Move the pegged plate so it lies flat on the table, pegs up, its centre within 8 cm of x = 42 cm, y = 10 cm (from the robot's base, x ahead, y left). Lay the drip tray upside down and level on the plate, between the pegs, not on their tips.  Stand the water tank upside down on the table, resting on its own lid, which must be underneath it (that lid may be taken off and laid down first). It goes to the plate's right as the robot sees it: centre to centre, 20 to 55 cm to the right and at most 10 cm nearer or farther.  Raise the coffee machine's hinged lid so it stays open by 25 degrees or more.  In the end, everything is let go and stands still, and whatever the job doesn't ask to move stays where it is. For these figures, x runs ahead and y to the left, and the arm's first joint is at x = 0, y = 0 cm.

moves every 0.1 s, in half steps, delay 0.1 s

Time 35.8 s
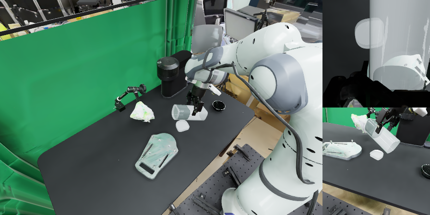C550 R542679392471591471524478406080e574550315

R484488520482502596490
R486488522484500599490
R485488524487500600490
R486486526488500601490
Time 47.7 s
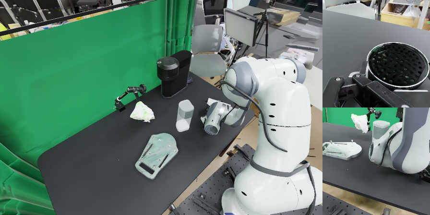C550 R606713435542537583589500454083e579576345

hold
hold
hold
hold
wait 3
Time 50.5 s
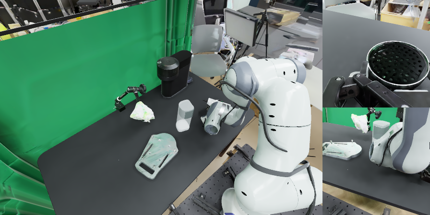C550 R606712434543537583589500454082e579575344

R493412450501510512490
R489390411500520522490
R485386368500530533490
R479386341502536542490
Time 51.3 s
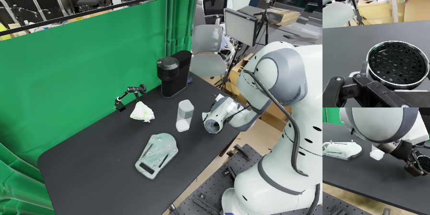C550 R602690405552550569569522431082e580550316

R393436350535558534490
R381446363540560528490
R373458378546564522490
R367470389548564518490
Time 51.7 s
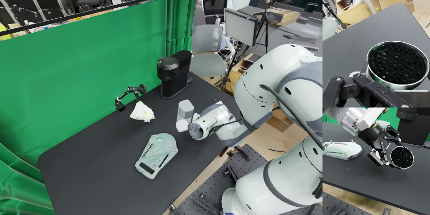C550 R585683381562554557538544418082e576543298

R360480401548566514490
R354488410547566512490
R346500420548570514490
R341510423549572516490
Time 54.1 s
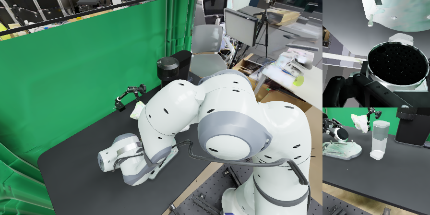C550 R503689351568553551435509576082e534562302

R498556523506472513490
R506554520503470512490
R508536516503478508490
R509516513502486503490
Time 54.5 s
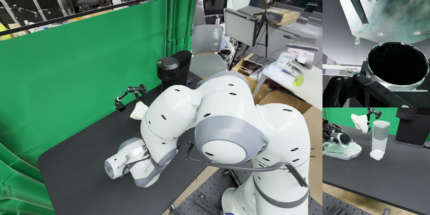C550 R502699353556557560426502567082e533563301

R505500511503492501490
R502494513504494499490
R502494513504494499490
R503496515504494499490
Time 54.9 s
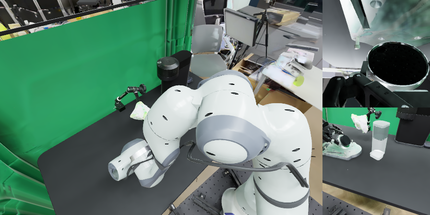C550 R502699353554558561425501566082e533562300

R503500512
R503500508
hold
hold
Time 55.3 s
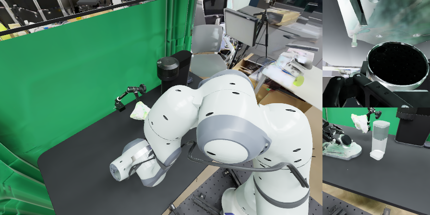C550 R503699355553557563424500564082e534562300

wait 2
R497510495
R493518493
R489526488
R486532483
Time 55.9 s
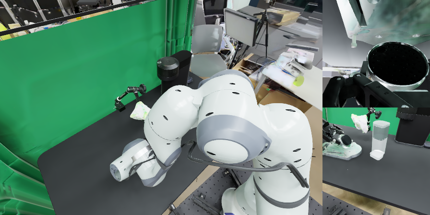C550 R502699354553557563424500564082e533562300

R480536477
R475536476e458532484
R471536474e456534481
R469536475
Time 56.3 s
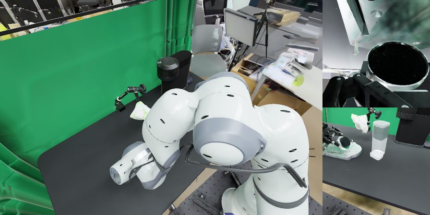C550 R501702352552557564423499563082e532564300

R473538474
R479544476499506496490
R482550476499508496490
R485554477499508496490e451548480
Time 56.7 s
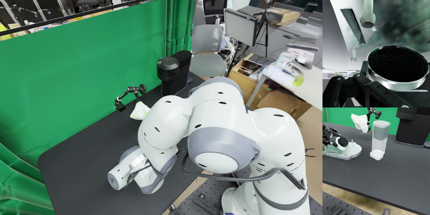C550 R498704350550557565421498562082e528566297

R490548481499508496490e456542481
R493540486498508497490
R496534486498506497490
R498528489496506498490
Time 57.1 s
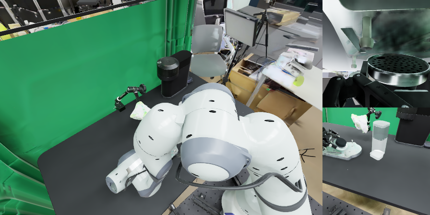C550 R496707348551556565422499562082e525569295

R499526491496506498490
R499524491496506498490
R497522492496506498490
R497518492
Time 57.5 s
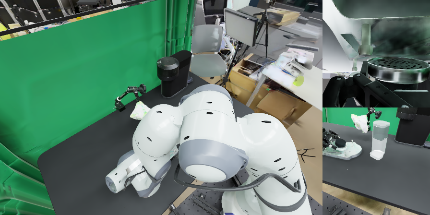C550 R496709348552556564423499564082e524570295

R499512496
R499504498
hold
R500494500
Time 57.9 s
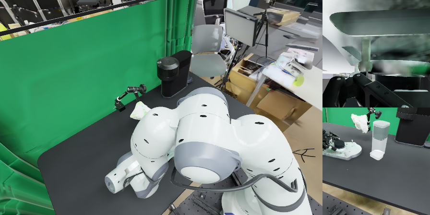C550 R496712347554556563424500565082e522572295

R500494500
R500494500
R500494500
R500494500
R500494500
R500494500
R500494500
R500494500
R500494500
R500494500
R500494500
R500494500
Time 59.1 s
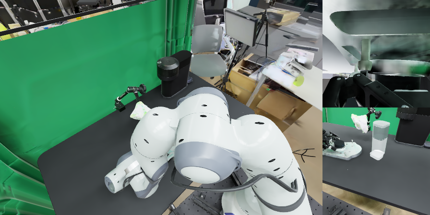C550 R496711347554557563424501565082e522572295

R503496501
R504498499
R504500499
R504500499
R504500499502500499514
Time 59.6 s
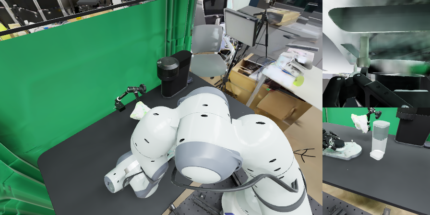C550 R496711347553557563424500565082e523571295

hold
hold
hold
hold
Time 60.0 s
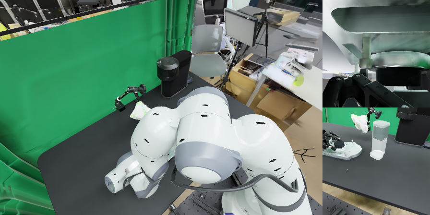C550 R496711347554557563424501565083e523571295

hold
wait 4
R486486486
R473474470
R460446457
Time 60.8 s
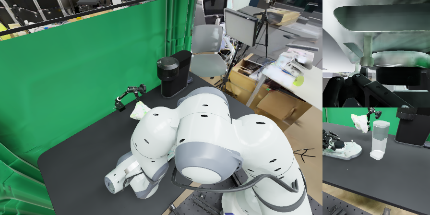C550 R496710346554556563423501564083e523570294

R453422447
R457398457491494494500e538448453
R465380468484488487500e552438456
R488382501468472471500
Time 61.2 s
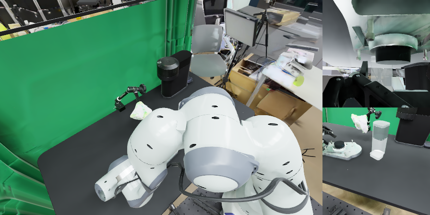C550 R489697339553555565421502562083e527565290

R510390529455458458500
R534410554446448447500
R547422567441444443500
R549430573441442443500
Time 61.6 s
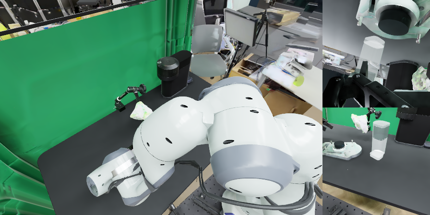C550 R489683342552556564415529543083e535557288

R543436575439438444500
R538438576439434444500
R536438577439434444500
R534438581440432446500
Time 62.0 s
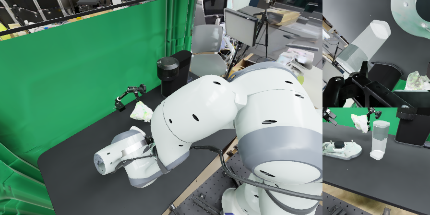C550 R496672353552559562422562506083e546550290

R530440586440432446500
R525442592440432446500
R522446598440432446500
R516450607442432445500
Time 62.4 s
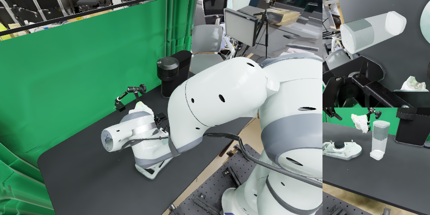C550 R502662366551563559452577459083e556546290

R509454619442432445500
R497458634445430445500
R489462646445430445500
R479472667446430444500
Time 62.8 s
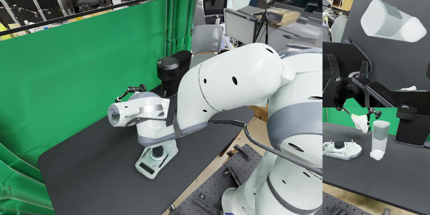C550 R506654381550565557493568428083e559546293

R470482683448430443500
R461494698451430444500
R453502708452432446500
R451506715452432446500
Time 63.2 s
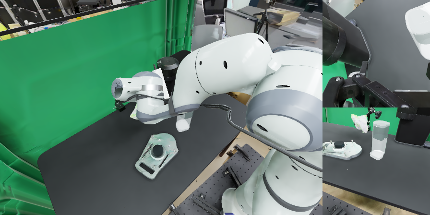C550 R505649404550566556536543417083e555550301

R448508719452432446500
R451514715458438451500
R451520712461444456500
R458536693471462471500
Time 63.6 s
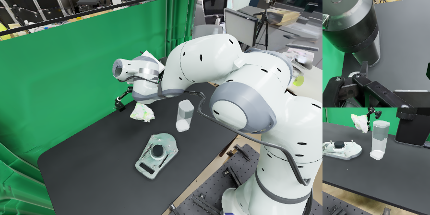C550 R502647428550565557565514426083e548558313

R463550680482476483500
R470548628488488493500
R474538584493494497500
R475526550
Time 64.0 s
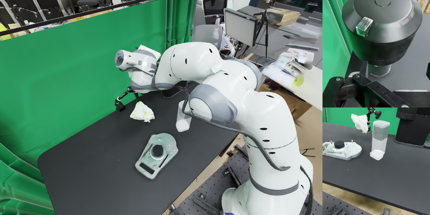C550 R500651449550565557575500434083e542571325

R478514529
R484508520
R488508515
R493508514
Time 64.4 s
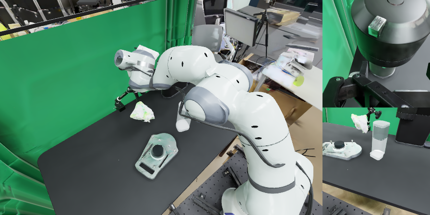C550 R497652452550566557576499435083e540576328

R496508512
R498504508
R501502504
hold
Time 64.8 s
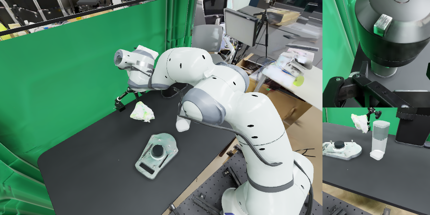C550 R497653454549566556576499435083e539578329

hold
R501498497
R501498497
R502498496
R502498496
R502498496
R503498498
R503498498
R503498498
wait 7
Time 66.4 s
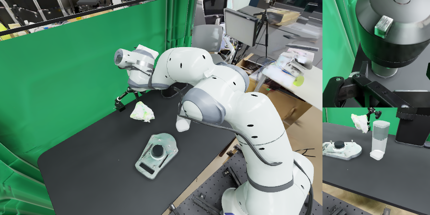C550 R497653454549566556576499435083e540578330

hold
hold
hold
hold
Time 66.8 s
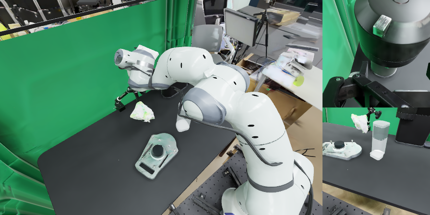C550 R497653454549566556576499435083e540578330

hold
R511512509501498502500
R527524518
R534530526501496502500
R534528530503494501500
R529518529503494501500
R523508528504494499500
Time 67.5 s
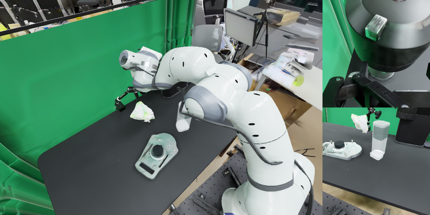C550 R502657456549568555576498435083e541577331

R518500527504494499500
R516496528504494499500
R522494526504496499500
R534494526505496497500
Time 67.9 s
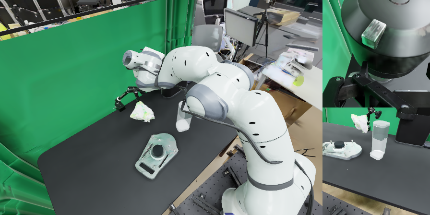C550 R504659458548568556576499436083e543577332

R547494527505498497500
R559494531505498497500
R563482533505500497500
R566470535506502494500
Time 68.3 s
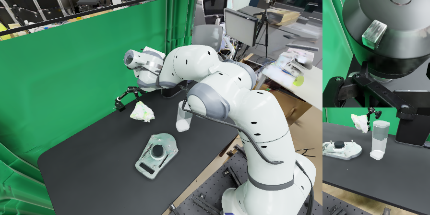C550 R504659458545569557578500438083e544576331

R569458536506504494500
R570446537506506494500
R571438539507506493500
R574432540507508493500
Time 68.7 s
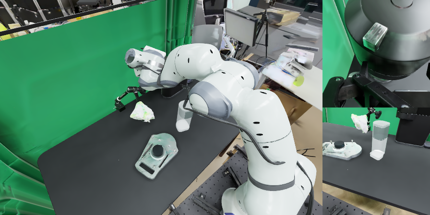C550 R504657458544569557580500439083e545574331

R575428541507508493500
R578424542507510493500
R579422543507510493500
R580424545506510494500
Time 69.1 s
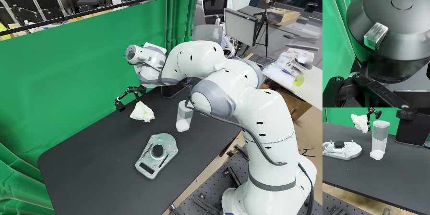C550 R505651459543569558580500440083e546573330

R555434528506512494500
R528446513506512494500
R502464499506512494500
R477480487506510494500
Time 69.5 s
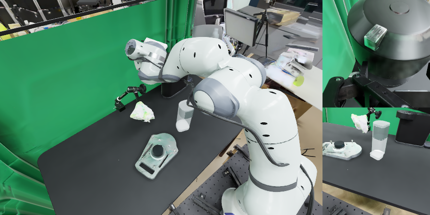C550 R506646459544569558580500440083e547571329

R472522487506508494500
R470558491505506497500
R477588498506504498500
R486604504506504498500
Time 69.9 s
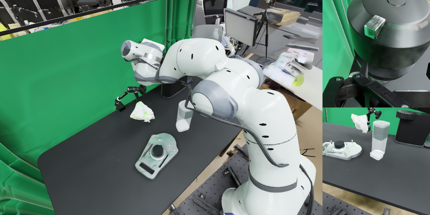C550 R503648456546569556578498438083e545572329

R497590517508502497500
R500570526509500499500
R510536537510500501500
R520510544510500501500
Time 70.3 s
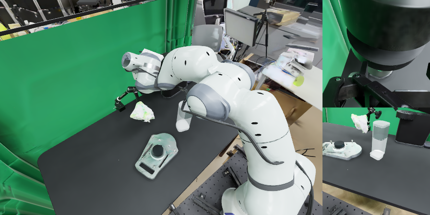C550 R503661455548568555577497436083e543576331

R525488546510500501500
R525480546508498502500
R517466539507498500500
R510456534507496500500e501496497
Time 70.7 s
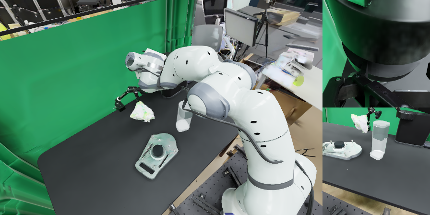C550 R508661458548568555576498435083e544577332

R504448528506496498500
R502446525506496498500
R508436526507498500500
R512426528507500500500
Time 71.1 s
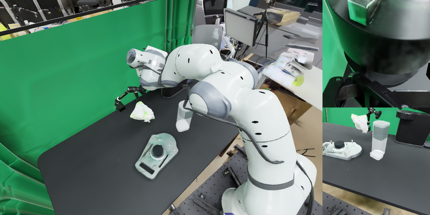C550 R508657459548568555577498437083e545576332

R515420531507500500500
R517414532507500500500
R519414533506502498500
R523414535506502498500
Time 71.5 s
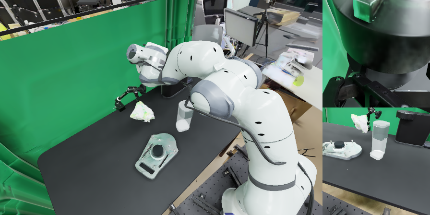C550 R509652460547569556578498438083e546574331

R524416537506504498500
R527416537508504497500
R528418539508504497500
R529420541508504497500
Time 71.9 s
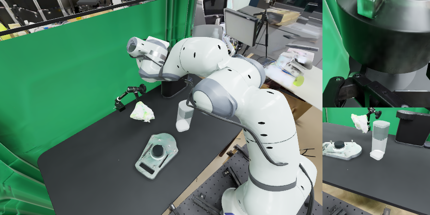C550 R510644462547568556578498438083e547572330

R531420539506502498500
R532422541506502498500
R533422543507504500500
R534422544506502498500
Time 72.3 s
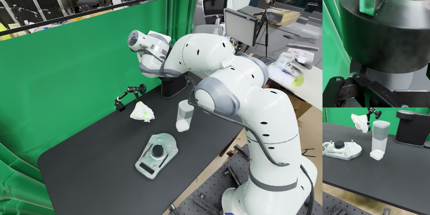C550 R512638463546568556578498437083e548571330

R537424545506502498500
R538426547505502497500
R516428528506502498500
R493432507506502498500
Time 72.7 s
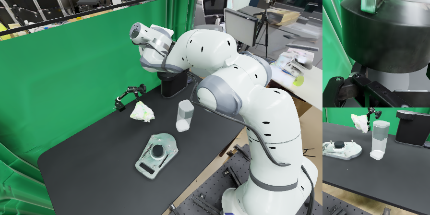C550 R515631466546568556578498437083e550570330

R470434479506502498500
R456434455506502498500
R454442427505504497500
R458458408503504498500
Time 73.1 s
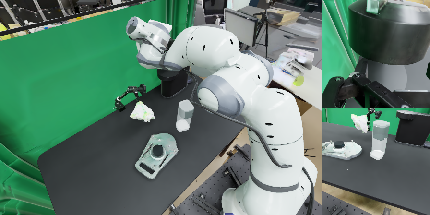C550 R510622461546568557578499438083e549567327

R475480426
R491492453
R507498481506504498500
R512502497506504498500
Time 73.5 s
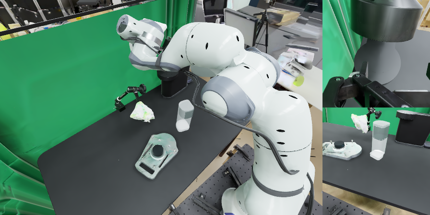C550 R505619452546568557578498438083e549563322

R509502503506504498500
R506498506506502498500
R504496507506502498500
R502496506
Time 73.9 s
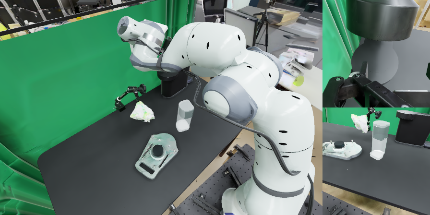C550 R507620452548567557577499437083e549562321

R499496506
R498498504
R497500502
R494500502
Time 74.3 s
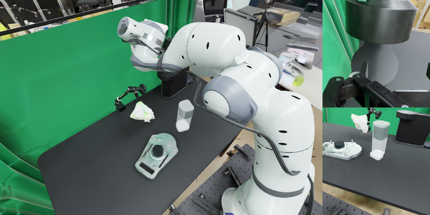C550 R507620452548566557577499436083e549562321

R494500502
R497500502
hold
hold
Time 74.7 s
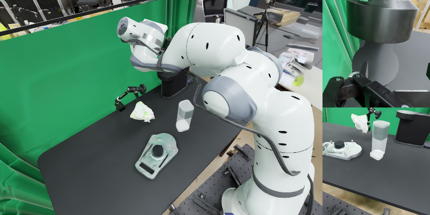C550 R507619452548566558577499436083e549562321

hold
hold
hold
hold
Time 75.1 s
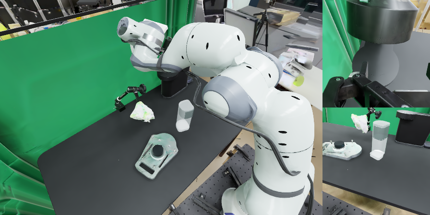C550 R507619452548566558577499436083e549562321

hold
hold
hold
hold
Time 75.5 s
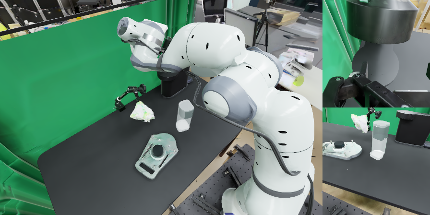C550 R507619452548566558577499436083e549562321

hold
hold
hold
hold
